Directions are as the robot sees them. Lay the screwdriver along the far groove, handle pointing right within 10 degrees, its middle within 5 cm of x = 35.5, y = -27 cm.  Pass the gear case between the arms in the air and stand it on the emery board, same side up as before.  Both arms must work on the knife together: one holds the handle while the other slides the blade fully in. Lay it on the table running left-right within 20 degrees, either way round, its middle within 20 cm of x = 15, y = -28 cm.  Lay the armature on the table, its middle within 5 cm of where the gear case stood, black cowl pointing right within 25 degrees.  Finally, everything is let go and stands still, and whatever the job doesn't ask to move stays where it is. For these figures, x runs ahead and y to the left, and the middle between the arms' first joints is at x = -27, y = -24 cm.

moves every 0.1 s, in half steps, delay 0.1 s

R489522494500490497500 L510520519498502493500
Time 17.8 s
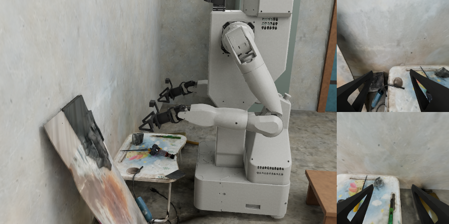C520 R479666765408538511511498599090e635653742 L460663642407535512513501599089e619654628

R479540491502480494500 L523544535496504486500
R474552491504476493500 L531556544496506483500
R473548495507476495500 L531558538496506483491
R471546491504474495500 L533562535494504482491
R472548490502474494500 L532558537494504485495
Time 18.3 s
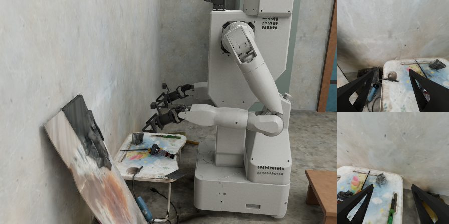C520 R474678761410542494492497600090e631654751 L465673653413546516519501598080e620653629

R471548494504476495500 L532558540496504483500e508496491
R471548494504476495500 L533560538494504482500e505498491
R471548491505476494500 L531558538496506483500
R471548494505476494500 L529558534494506485491
R471546497504476495500 L529558537493506484491
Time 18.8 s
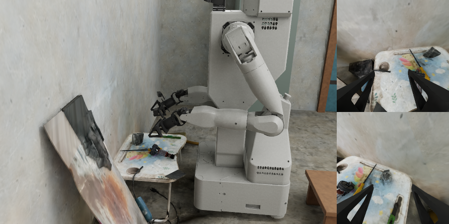C520 R467691758415547476471498596090e622656764 L472686665420557519524501597077e621652629

R473546498504476495500 L529556540494506485495
R471548497505476494500 L528554539494504485500
R470548496505476494500 L527556536494504485500
R469544497504476495500 L525554539496504483500
R469546500504476495500 L526554540496504483500
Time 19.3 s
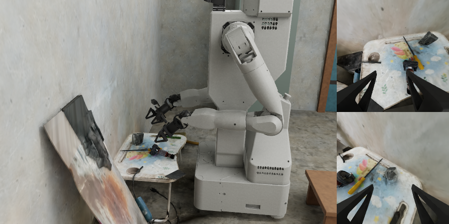C520 R461704753425551458451499587090e610656773 L480700677431569521530500595071e621653631

R470548501505476494500 L525552539494504485500e487506503
R479528506505486497500e460498524 L515532523496504492500e485506480
R488504511e484498513 L505514504e486506467
R491510505503492500500 L504520495494500495500
R493518499503490500500 L507522504494500495500
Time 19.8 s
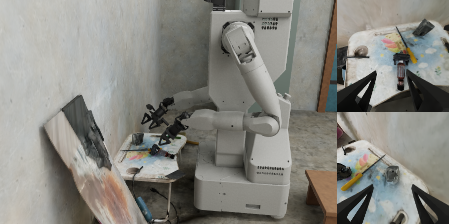C520 R457711752432553450441500581090e600656778 L484707682436574521532501595071e618654630

R492512504503494500490e484498510 L508516509498502496486e492504488
R495498512503500500490e494498508 L503506503500500500486e487502471
R492510506503494500495 L504516498497500497492
R493510505503494500500e484498510 L501516493e485504480
R488514505504492498500 L506520505497502495500
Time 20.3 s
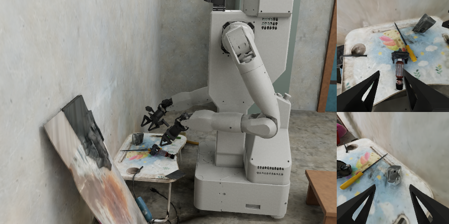C520 R456714751435554447437500578079e597656778 L486710686439576521533500595057e616655627

R494508508503494500500e485498508 L506512508e487504484
R496514505503492497500 L504516501497502497500
R496506505e488498508 L501512496e488502483
R492510506503496500500 L504514501495500496500
R493510505503494500500 L506514505
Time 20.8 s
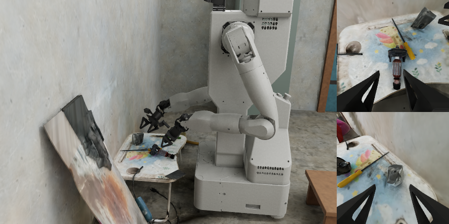C520 R454716751438555444434501575079e593656779 L488713689442578523535499594057e613655625

R496508505e488496508 L503512497e487502484
R496506505 L504512501500500497500
R495508506503496500500 L503510503498502496500
R495512506503494500500 L499514494
R498506506e491496508 L500510497e489502485
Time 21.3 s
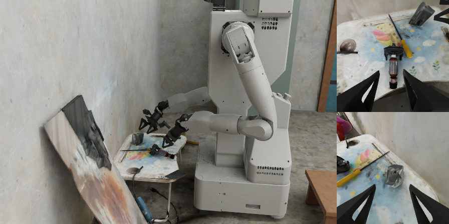C520 R453719750441556442431502572079e590656779 L489715691444580522536499593057e611656623

R496504507 L503510500498500499500
R496506507503496500500 L502508501
R498506506 L498508490
R496500507 L499506492
R499498507 L498504493
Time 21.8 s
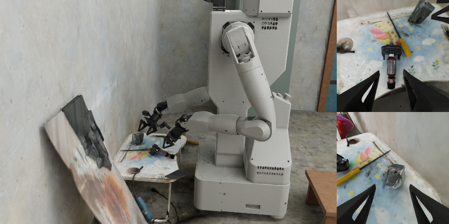C520 R453720749442556441429502571079e588656780 L490716692445580523536498593057e610656622

R501500508 L498504493
R502500507 L498504493
L499502494
L499500494
L500500497
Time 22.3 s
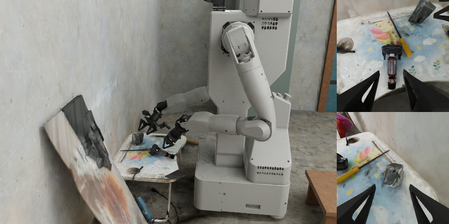C520 R453720751442556441429501571079e587656780 L489717692445580522536499593057e610656622

hold
hold
R482520487500504500500 L492528504498504499500
R465540473500506500500 L485558508498506499500
R457546467500508500500 L480566509498506499500
R461534457 L484556507
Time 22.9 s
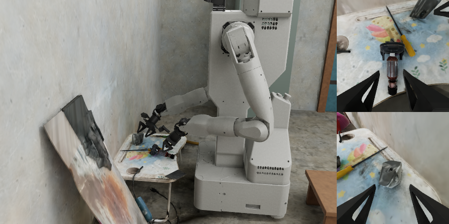C520 R449728749441558444431500573079e583656777 L488726692446581522538500593057e607657622

R467530465 L489548507
R477514484499502502460 L496528507500502500460
R487504497500502500460 L501510506501502498460e489502494
R496500502500502500460 L499498504502502501460
R499500502500502500460 L496498502502500501465
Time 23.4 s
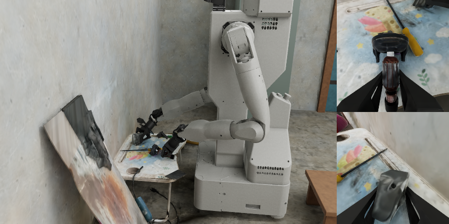C520 R444731743440557443432501573053e578658772 L487732693446581523539499592036e603658622

R500500500500500500460 L496498502502500501465
R499500502500500500460 L496496505500500500465
R517468501 L495458506500502500490
R536438501500498500490 L492418509500506500490
R558440499499494502490 L481418520502510504490
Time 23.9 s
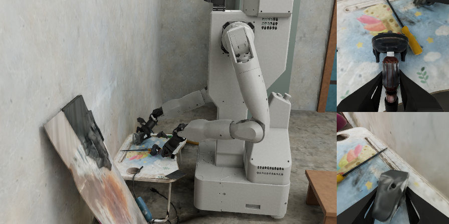C520 R447726743441558444432501573053e582657773 L488728693450583523541500591036e601659620

R570462501499492502490 L469436531505514507490
R574478499498490499490 L470458533503518505490
R573476496497492500490 L466468534502520504490
R575474497497492500490 L459472536502524504490
R572472498499492502490 L454478537501524506490e415506468
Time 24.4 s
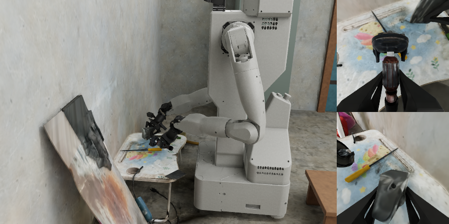C520 R465720744444558441428501569053e598655781 L485721701454583533556498583036e592659615

R572472498499492502490 L452480538502524507490e409502469
R572470498497492500490 L451480540502526507490
R571472496497492500490 L451482540503524505490
R573474496498490499490 L450480542503524505490
R575472495499490502490 L450480544503526505490
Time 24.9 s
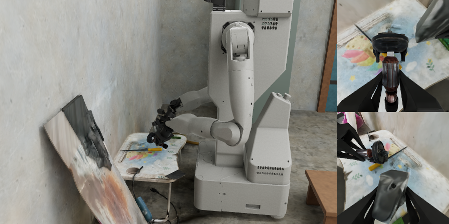C520 R482715744448558438424501565053e613650787 L478721710463583542573498568036e573659610

R572472495499492502490 L450480542502524507490
R544482497 L445478550502530507490
R518490494 L439478558503536505490e373476499
R498492496 L434476567503540505490e360468506
R493488496 L426474571503542505490e354462519
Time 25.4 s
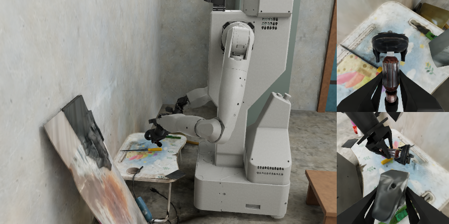C520 R492713745451559436421501562053e622646791 L472722720475583550588498548036e552656610

R494490495 L420478577503546505490e353458533
R494490495 L418480583503550505490e353452549
R495490496 L421486583503550505490e362452562
R497494497 L425488581503548505490e377454570
L434486573505542504490e397458571
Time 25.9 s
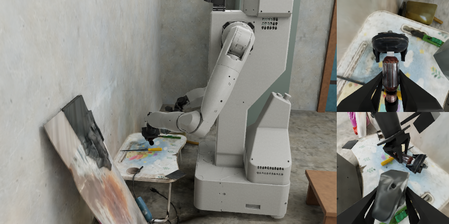C520 R491711744450558436421501562053e621646791 L463724732491583556598498520036e531650616

L442488561505532504490e421466564
L453486547506520505490
L469488537505512504490
L487494528504510501490
L491496526503510500490
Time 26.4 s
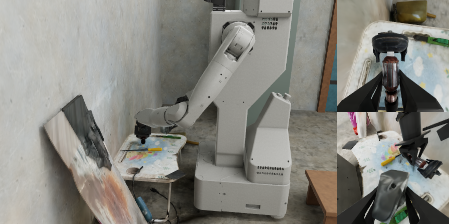C520 R491711744450558436421500562053e621646791 L455726739500582557600499502036e518645627

L488490527504508501490
L483486527506508502490
L481484529506508502490
L487486525504506501490
L491482521
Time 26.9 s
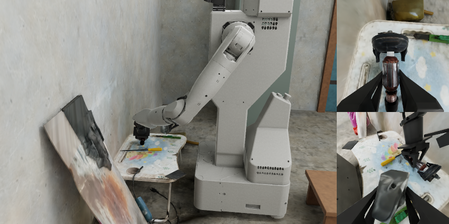C520 R491711744450558436421500562053e621646791 L453728741503582556600499496036e515644631

L495480519
L494482516
L494482516
L494482516
L496484515
L498488509
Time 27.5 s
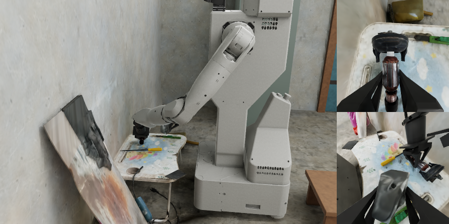C520 R491711744450558436421500562053e621646791 L453727743503582558600499495036e515643632

L499494504
hold
hold
hold
L495508503
L491516505
